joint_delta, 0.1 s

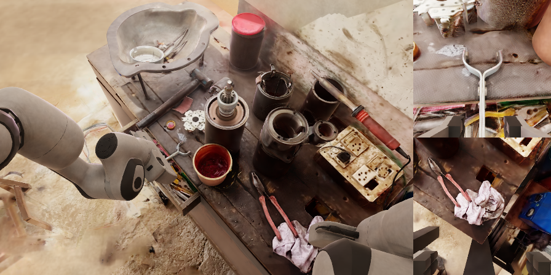R joints 0 -39 1 -160 -1 121 44, 324 -304 301, -1 -2 -100, 4 -100 2, 78. L joints 28 40 -33 -143 -6 199 93, 502 213 24, 36 -29 -89, -60 -80 2, 35. Camera 177 -44 912, 44 14 -88, 30 -95 0

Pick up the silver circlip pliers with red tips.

L480508517508495507506499
